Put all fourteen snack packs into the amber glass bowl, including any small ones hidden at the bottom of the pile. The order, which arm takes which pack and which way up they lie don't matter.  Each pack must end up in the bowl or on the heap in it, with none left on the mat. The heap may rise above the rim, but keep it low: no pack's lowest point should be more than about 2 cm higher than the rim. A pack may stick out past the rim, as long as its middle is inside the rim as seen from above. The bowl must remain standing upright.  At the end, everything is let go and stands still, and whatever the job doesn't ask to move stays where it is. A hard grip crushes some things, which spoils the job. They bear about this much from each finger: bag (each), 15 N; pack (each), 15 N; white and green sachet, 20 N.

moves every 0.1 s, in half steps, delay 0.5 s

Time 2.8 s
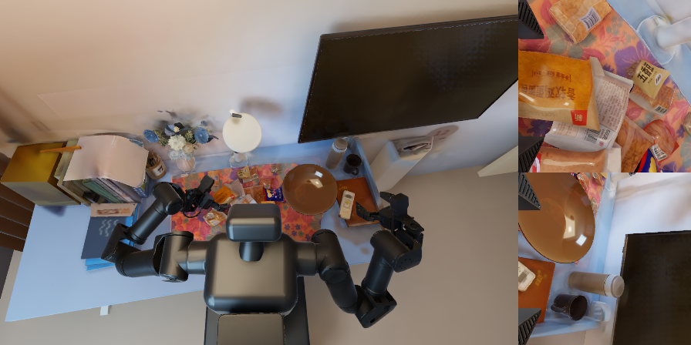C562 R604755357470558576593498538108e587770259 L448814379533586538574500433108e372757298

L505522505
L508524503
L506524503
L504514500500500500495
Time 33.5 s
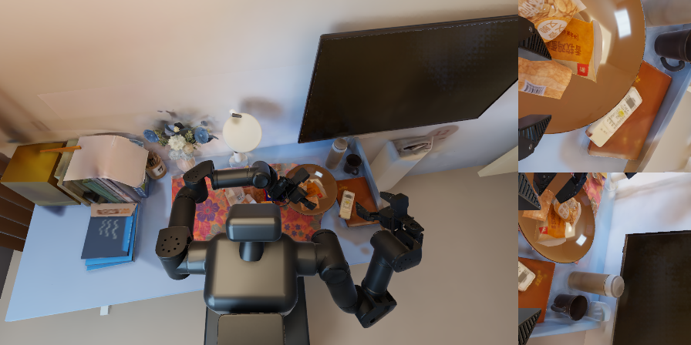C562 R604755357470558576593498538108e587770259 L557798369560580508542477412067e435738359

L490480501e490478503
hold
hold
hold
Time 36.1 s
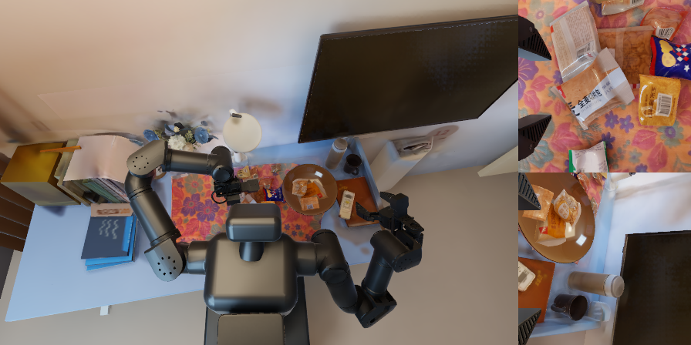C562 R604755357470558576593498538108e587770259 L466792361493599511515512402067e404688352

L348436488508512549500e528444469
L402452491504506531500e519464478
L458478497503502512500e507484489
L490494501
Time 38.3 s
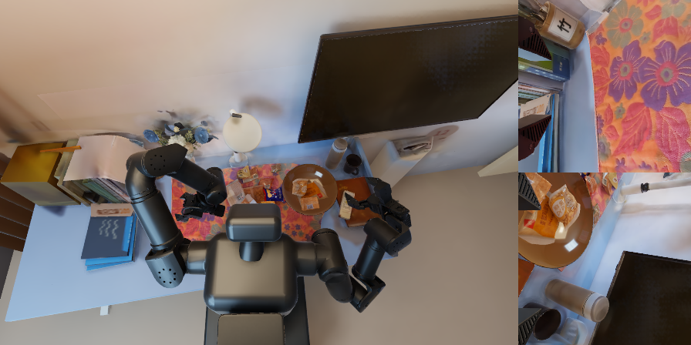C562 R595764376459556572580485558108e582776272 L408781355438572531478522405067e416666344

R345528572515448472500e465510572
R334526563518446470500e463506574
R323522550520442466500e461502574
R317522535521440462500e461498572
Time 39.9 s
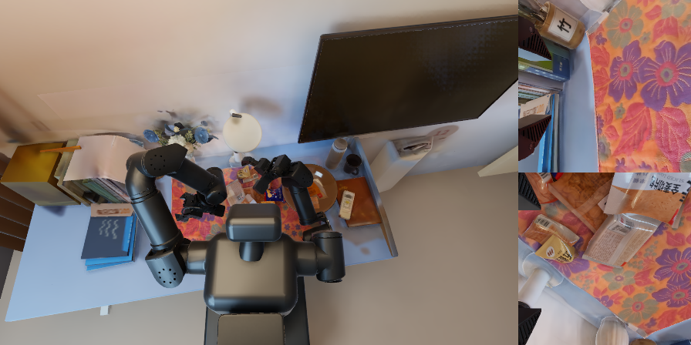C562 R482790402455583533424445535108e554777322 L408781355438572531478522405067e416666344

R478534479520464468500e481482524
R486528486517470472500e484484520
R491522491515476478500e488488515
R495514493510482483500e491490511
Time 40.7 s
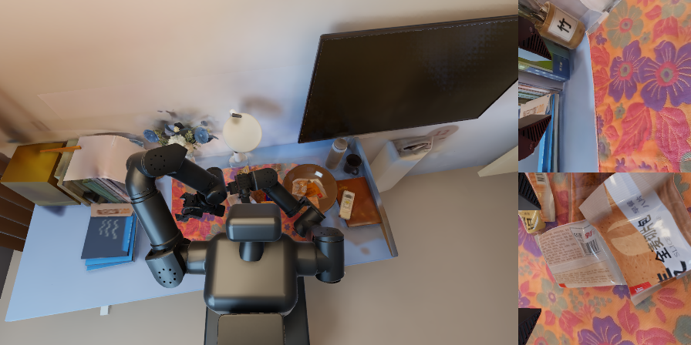C562 R463805391479588542406493467108e545770333 L408781355438572531478522405067e416666344

hold
hold
R500510502
R499520506
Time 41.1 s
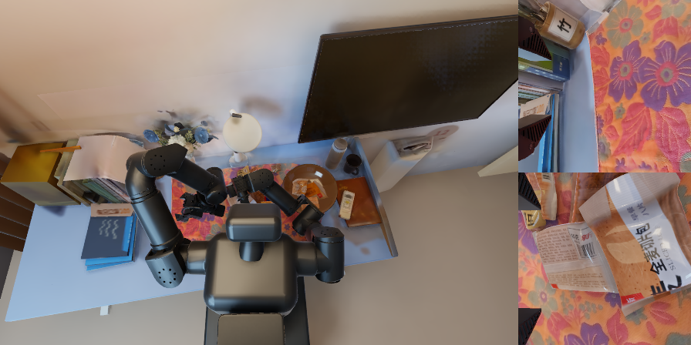C562 R463807390481588544408500461108e544769335 L408781355438572531478522405067e416666344

R499526506
R502528504e528484521
R502528504e533480526
R507524511
R501524508
R501526506e516486516
R501526506e520482518
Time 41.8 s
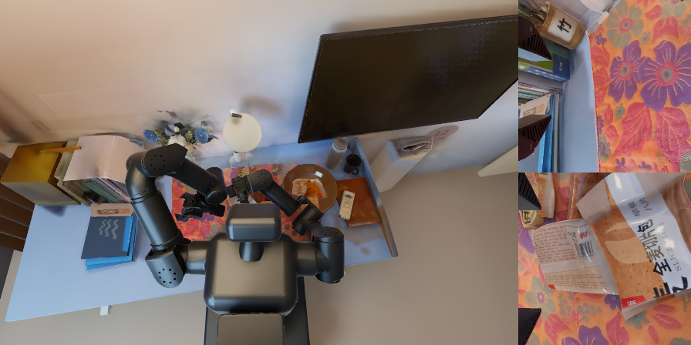C562 R462810391480588544408499461108e545768335 L408781355438572531478522405067e416666344

R505524511
R503524508
R501524506
R499526506e507490511
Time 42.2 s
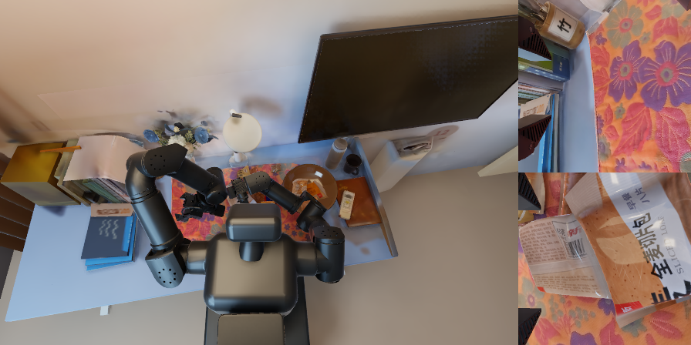C562 R462815392481588544408499461108e548766338 L408781355438572531478522405067e416666344

R499526506e509486513
R503516506502502498495
R504506502502502498495
R502500498500500500495
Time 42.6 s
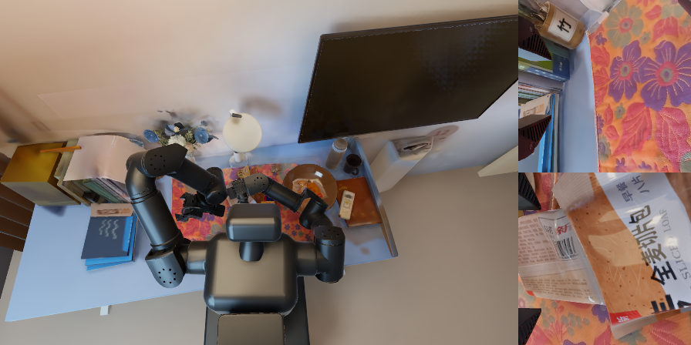C562 R462820394481588544408500460108e550764340 L408781355438572531478522405067e416666344

R500500498500500500494
R500500500500500500494
R500500500500500500494
R500500500500500500494
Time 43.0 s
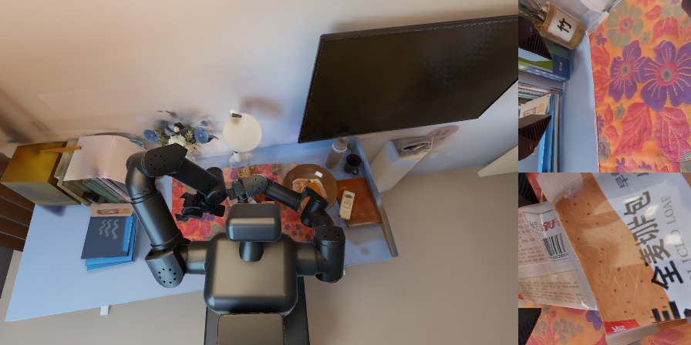C562 R461824395481588544408500461106e551763342 L408781355438572531478522405067e416666344

R500500500500500500494
R500500500500500500494
R500500500500500500494
R500500500500500500494
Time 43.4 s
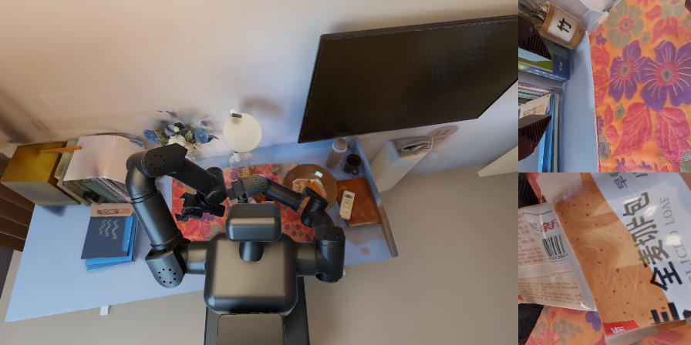C562 R462824395482588545408500461100e551763342 L408781355438572531478522405067e416666344

R500500500500500500495
R500500500500500500495
R503490508500500500507
R506478517
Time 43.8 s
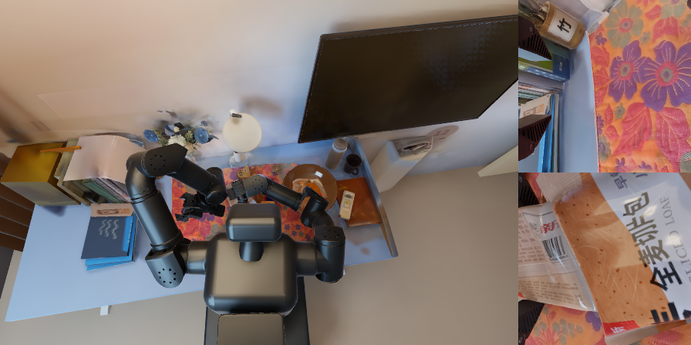C562 R462824395482588545408500461094e551763342 L408781355438572531478522405067e416666344

R514454538
R518436552e509452541
R540422539501508512500e554468522
R560418517499516522500
R572422500499518528500
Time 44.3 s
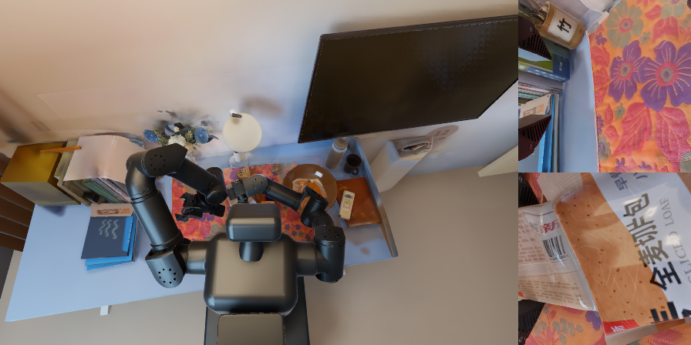C562 R462823395481588544408500461094e552762342 L408781355438572531478522405067e416666344

R569422494499518528500
R571420494499518528500
R569420496499518528500
R571420496499518528500
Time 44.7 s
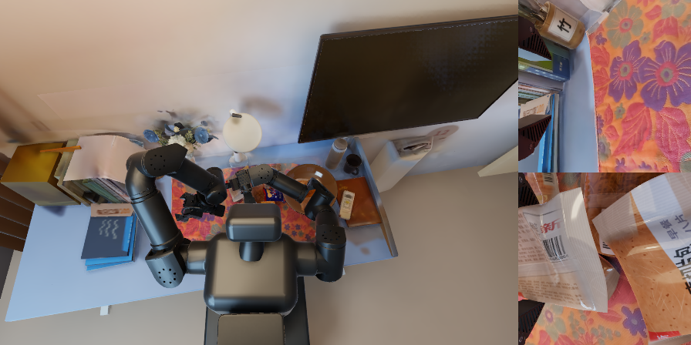C562 R467810401478587544407495464094e557757346 L408781355438572531478522405067e416666344

R571420494499518528500
R545452497500512516500
R518486500500504504500
hold
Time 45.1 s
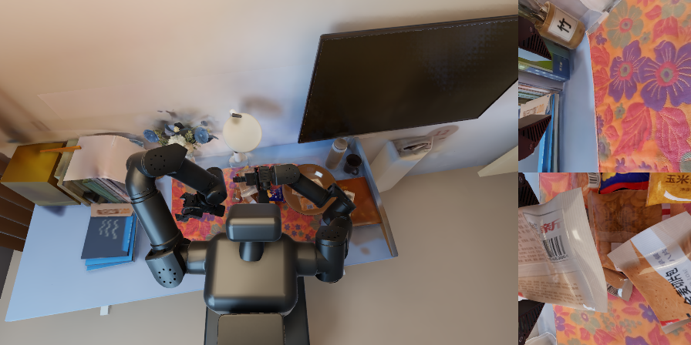C562 R481795400467582546406476476094e576758339 L408781355438572531478522405067e416666344

hold
hold
hold
R522508505498506500500e511498491
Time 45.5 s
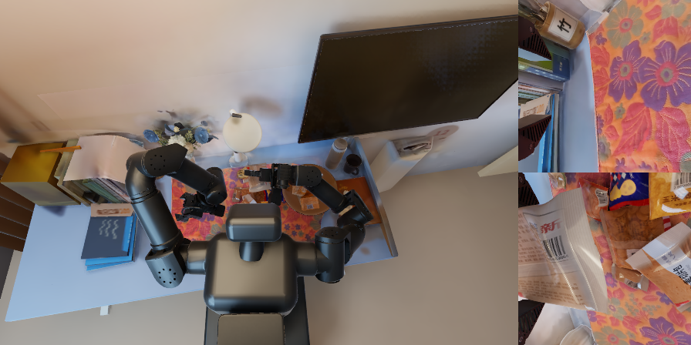C562 R491783399460577549409462485094e588758332 L408781355438572531478522405067e416666344

R577536509489524495500e539490472
R650566507478544485500e570478450
R712586495471560476500e593460430
R747586472467568472500e600442419
R754574447467566468500e594428418
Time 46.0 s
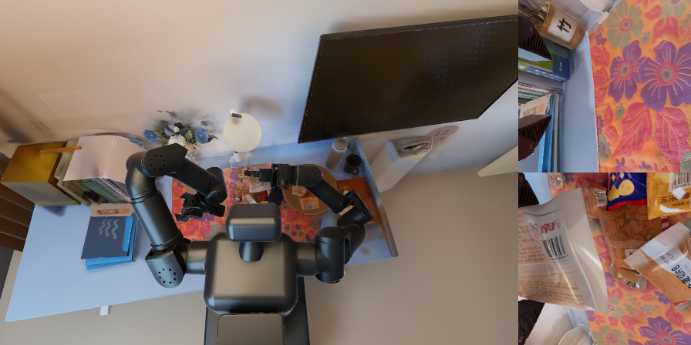C562 R492783399460578549409462486094e590757331 L408781355438572531478522405067e416666344

R731550434471560468500e579422429
R683528437479548473500e557428444
R614512455488530482500e534452466
R545506477495512491500e514480486
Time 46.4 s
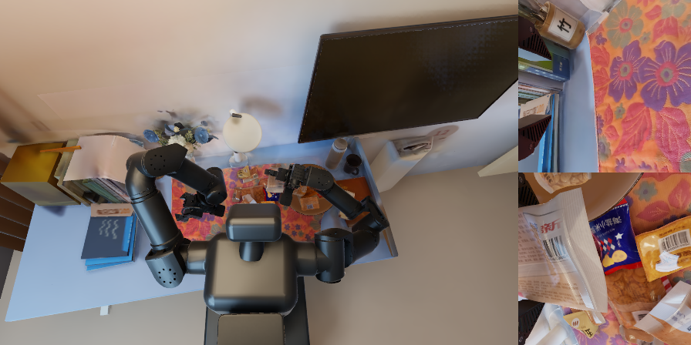C562 R524796400485588544407473523094e602751322 L408781355438572531478522405067e416666344

R509502493
hold
hold
hold
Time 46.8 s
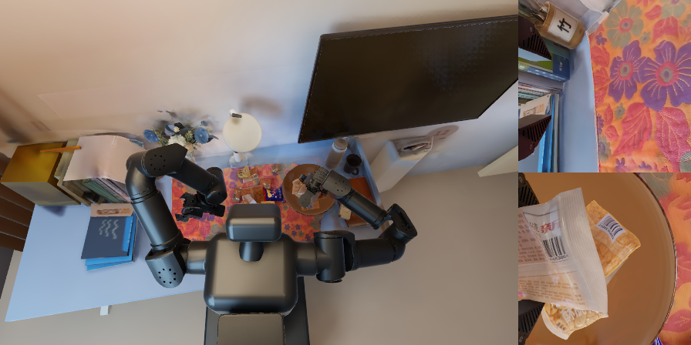C562 R566805389517595527420497560094e616738309 L408781355438572531478522405067e416666344

hold
R500510500
R500520500
R500528498
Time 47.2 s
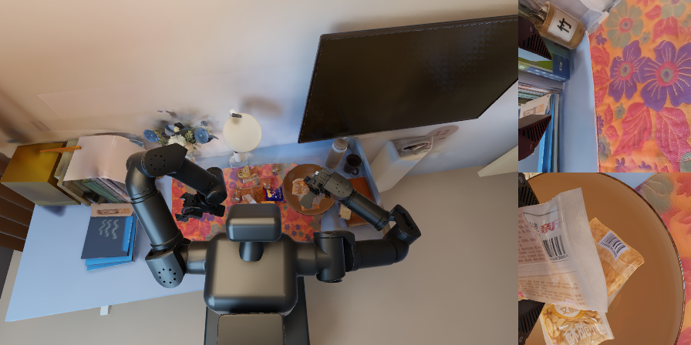C562 R569805387520595525422500563094e618736308 L408781355438572531478522405067e416666344

R498530498
R498530498
R498528498e500500504
R500528498e500498504
R502526498
R502516498498500500514
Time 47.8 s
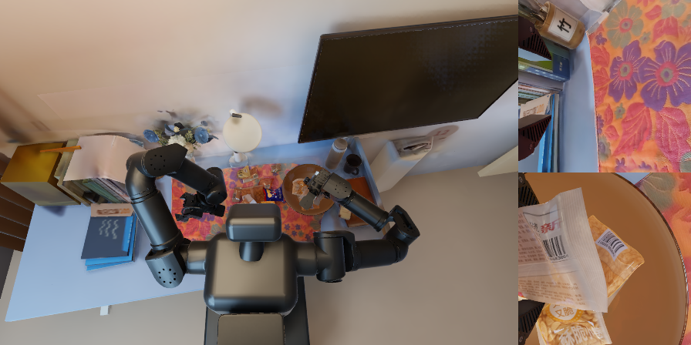C562 R569808387521594526422500562094e617737308 L408781355438572531478522405067e416666344

R500508498498500502513
R500498500500500502510
R500492500500500500505
R500456500
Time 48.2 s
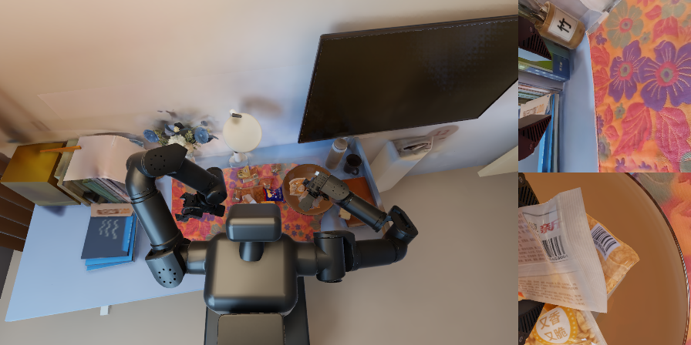C562 R569814387520594526422500563094e617738308 L408781355438572531478522405067e416666344

R498424500
R477416505503500510500
R455430503502502518500
R448436500499502522500
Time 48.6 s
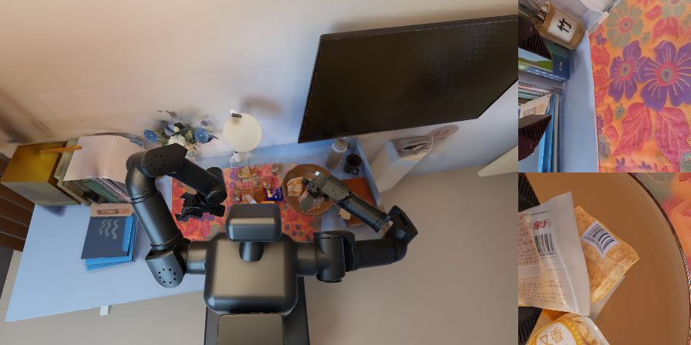C562 R569815387520595525422500563106e617738308 L408781355438572531478522405067e416666344

R446436500499502522500e505476511
R447434502499502522500e505474511
R446434500499502522500
R468460502501502512500
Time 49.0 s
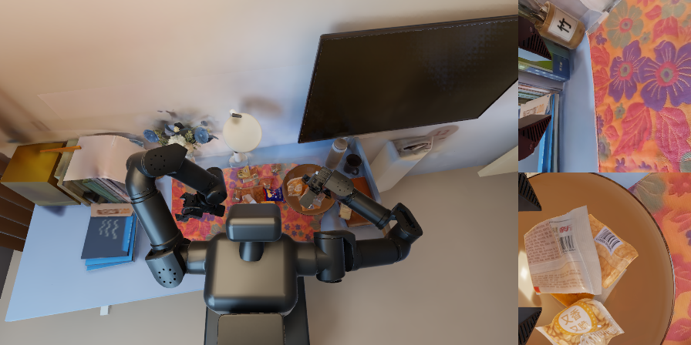C562 R566802386516596524422497563106e618733308 L408781355438572531478522405067e416666344

R489484505
hold
hold
hold
